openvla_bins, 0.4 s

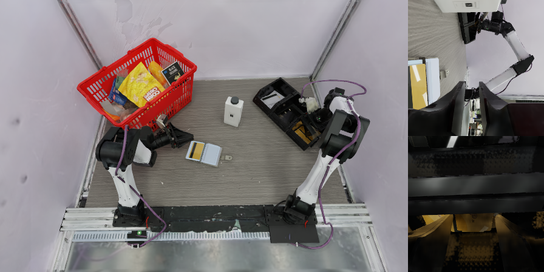R 517 -23 1069, -12 29 95, 85 -46 24, 62. L -62 1 979, 89 -37 25, 3 -50 -86, 20. Camera 952, -3 -50 -86

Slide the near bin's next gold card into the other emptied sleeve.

128 129 129 127 128 128 168 128 128 128 128 128 128 58
